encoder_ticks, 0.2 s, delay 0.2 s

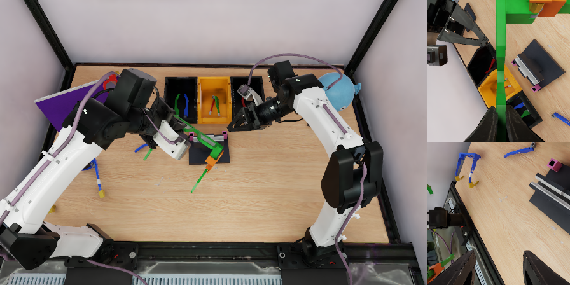R joints 16 102 90 -66 -52 -10, 311 -74 226, -9 80 -60, 50 -48 -72, 39. L joints -34 76 89 -61 17 96, 249 67 324, 36 -59 -72, -52 51 -68, 7. Camera -164 -6 964, 50 -1 -87, 0 -100 1
2236,3205,3069,1300,1451,1930,39,1656,2918,3058,1356,2237,3145,7

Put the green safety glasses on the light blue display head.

2288,3109,3105,1207,1326,1791,84,1652,2933,3058,1359,2209,3157,0
